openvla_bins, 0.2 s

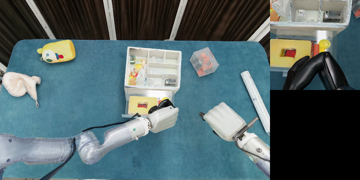R 263 122 643, -21 49 85, -59 -76 29, 39, tips -26 96 112, -44 129 133, -38 81 81, -50 80 67, -57 81 48. L 97 65 695, 0 -13 99, 100 1 0, 26, tips 14 94 114, 35 119 141, 32 78 86, 43 79 71, 57 78 60. Camera 863, 0 -36 -93

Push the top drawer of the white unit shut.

128 128 128 128 128 128 121 128 128 128 128 128 128 128 128 128 128 128 128 128 128 128 117 125 110 119 129 118 88 128 128 128 128 128 128 128 128 128 128 128 128 128 128 128
